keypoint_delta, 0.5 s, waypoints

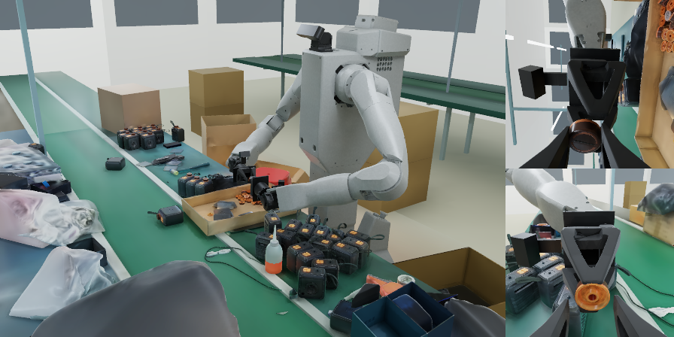R -6 706 1786, 34 0 -94, -94 -1 -34, 36. L 1 698 1766, -34 -1 94, 0 100 1, 25. Camera 902, 0 34 94, 100 0 0

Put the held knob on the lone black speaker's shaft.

R500500500550500518450500482 L499499499499492500500510500
